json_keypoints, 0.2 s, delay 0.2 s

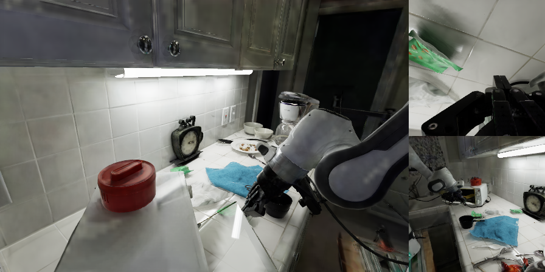R 461 72 97, 46 9 -88, -20 98 0, 0. Camera 379 532 489, 39 -86 -34, -90 -43 4
{"arm": {"points": [405.2, 61.0, 202.7, 462.6, 62.4, 96.8, 458.5, 82.0, 96.8]}}

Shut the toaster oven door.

{"arm": {"points": [479.0, 99.8, 280.3, 543.1, 119.6, 180.2, 534.5, 137.6, 180.3]}}
